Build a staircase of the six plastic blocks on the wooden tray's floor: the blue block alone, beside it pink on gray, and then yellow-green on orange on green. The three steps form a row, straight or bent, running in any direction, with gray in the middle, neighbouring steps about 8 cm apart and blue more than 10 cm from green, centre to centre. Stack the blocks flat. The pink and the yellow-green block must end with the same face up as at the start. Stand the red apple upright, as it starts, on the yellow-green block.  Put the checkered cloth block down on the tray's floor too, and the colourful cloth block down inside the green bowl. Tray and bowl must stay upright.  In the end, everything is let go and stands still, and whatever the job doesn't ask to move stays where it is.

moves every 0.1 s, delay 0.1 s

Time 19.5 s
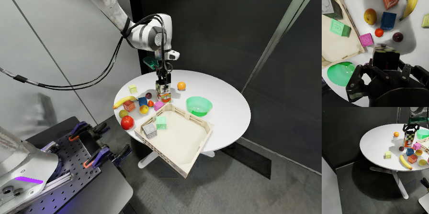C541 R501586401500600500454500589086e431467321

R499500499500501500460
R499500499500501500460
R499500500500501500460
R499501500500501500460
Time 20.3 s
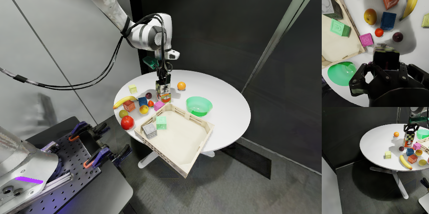C541 R501586401500600500455500589069e431467321

hold
hold
R498493498499500500490
R497484496499500501490
R498473492498499501490
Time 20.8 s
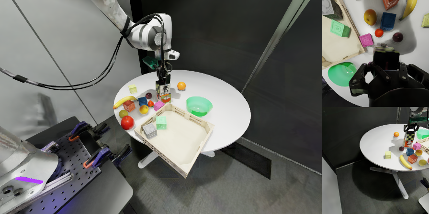C541 R501585401499600499455500589069e430466320

R499463490
R506455477499497501490
R512450465500495501490
R522464444501491501490
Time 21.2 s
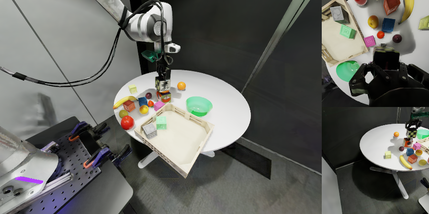C541 R502574396500600497455503589069e428461316

R529480427502487502490
R531499417502484503490
R532512415502481503490
R532518418503480502490
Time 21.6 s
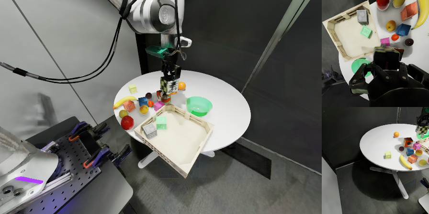C541 R514571368499600494442504581069e428456306

R533519423504479501490
R532525427505481501490
R533529430505482500490
R530543445506486499490
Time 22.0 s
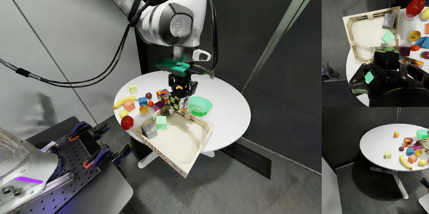C541 R524578342498600494429503571069e432457299

R528555459506489499490
R522560481506492499490
R518560496506494498490
R515547506506495498490
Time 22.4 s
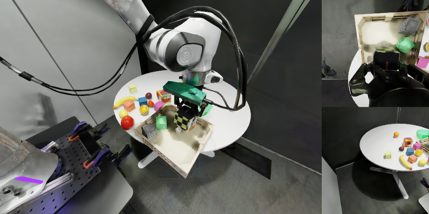C541 R528594331498600496425501566069e438461297

R513535510505496498490
R513519509504497498490
R514508508504498498490
R514503508504498498490
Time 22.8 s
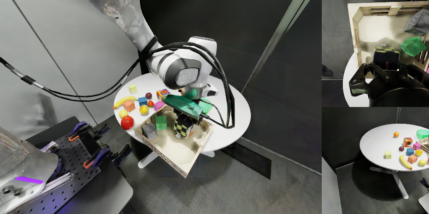C541 R528601332498600497425501566069e441464298

R514501508504498498490
R513502507504498498490
R512503507504498498490
R510503506503498499490
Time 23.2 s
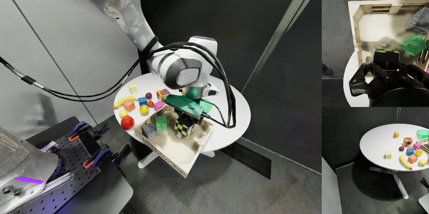C541 R530600333500600498424501565069e442465298

R507504504
R504503503
R501502503
hold
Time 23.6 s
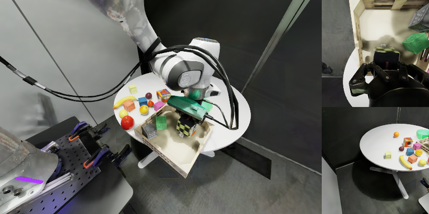C541 R532601334500600500423500564069e443466298

R499499501
R499498500
R499498499
R498499499
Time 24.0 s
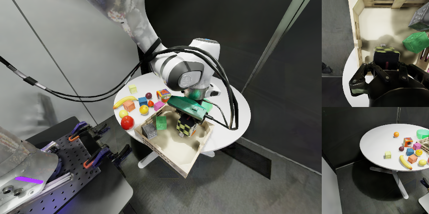C541 R531602334500600500423500564069e443466298

R498499499
R498499499
R498499499
R498499499
R498499499
R498499499
R498499499
R498499499
R498499499
R498499499
R500503500
R502507501500500499490
R503509501
R505511502501500498490
R503511501500500499490
R500511499
R500509499
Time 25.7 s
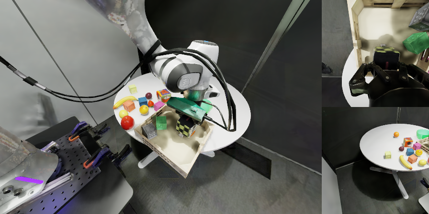C541 R530603334500600500423500564069e443467298

R502507500
R504506500
R504505500
R505505500500500500520
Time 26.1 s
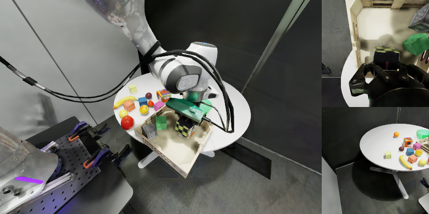C541 R530604334500600500423500564069e443467298

R504505500500500500520
R504505500500500500520
R505504501500500499513
R505503501
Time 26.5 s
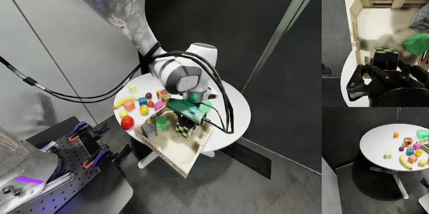C541 R530605334500600500423500564089e444467298

R504501501
R503500500
hold
hold
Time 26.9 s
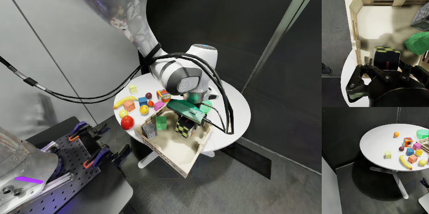C541 R531605334500600501423500564088e444468298

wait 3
R497492499499500501500
R495485498499500502500
R493474498498500503500
R490463498498500504500
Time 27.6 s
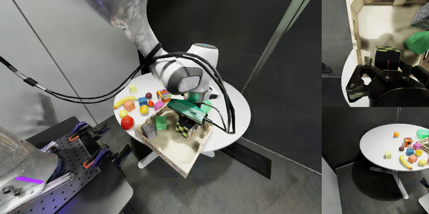C541 R532603334500600500423500564088e443466297

R487447506498501503500
R483435515
R474438536500505502500
R465445552500509502500
